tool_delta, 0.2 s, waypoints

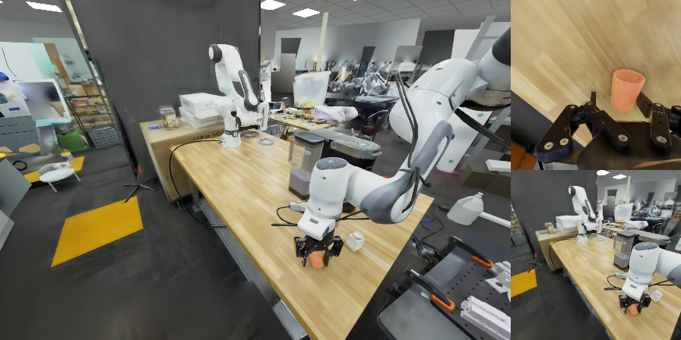R 191 528 314, 1 99 -14, 100 -1 1, 66. Camera 545, 0 50 86, 100 0 0

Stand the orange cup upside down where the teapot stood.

R505510485501547501499
